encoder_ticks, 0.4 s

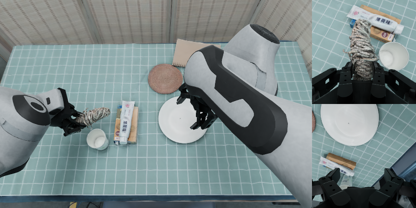R joints 13 2 -2 -127 27 118 11, 468 -72 221, -21 37 -90, -87 -49 0, 85. L joints -33 4 46 -146 -50 144 74, 458 302 116, 18 -38 -91, -90 -44 0, 34. Camera 223 -6 860, 39 5 -92, 7 -100 -2
2201,2074,2021,604,2359,3389,2175,85,1668,2094,2575,389,1481,3681,2889,34

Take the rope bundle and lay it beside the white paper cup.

2200,2075,2020,600,2354,3390,2172,85,1767,2303,2517,474,1265,3613,3114,0
